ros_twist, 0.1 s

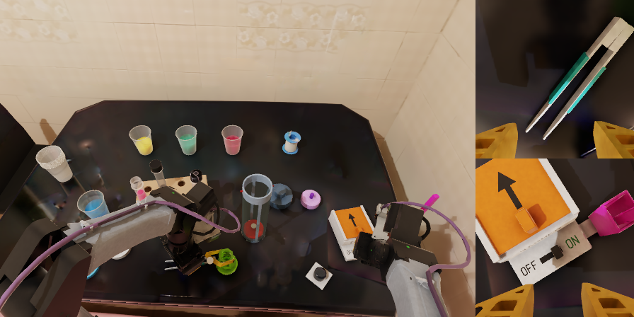R 260 -335 81, 47 -14 -87, -29 -96 0, 30. L 228 125 46, 1 7 -100, -74 -67 -6, 52. Camera -61 -31 788, 64 4 -77, 7 -100 0

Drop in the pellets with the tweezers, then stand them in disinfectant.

right_twist: {linear: {x: 0.000, y: 0.000, z: 0.000}, angular: {x: 0.00, y: 0.00, z: 0.00}}
right_gripper: {position: 0.030}
left_twist: {linear: {x: 0.000, y: 0.000, z: 0.000}, angular: {x: 0.00, y: 0.03, z: 0.02}}
left_gripper: {position: 0.052}
